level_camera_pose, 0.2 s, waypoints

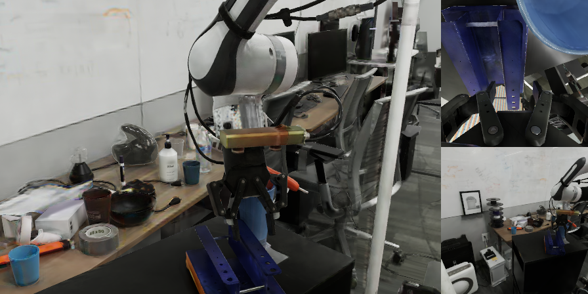R 57 394 734, 13 90 -41, 96 -1 28, 60. Camera 493, 0 31 95, 100 0 0
R514598434513590459596499528060

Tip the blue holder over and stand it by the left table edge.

R514599434513590459596500528061
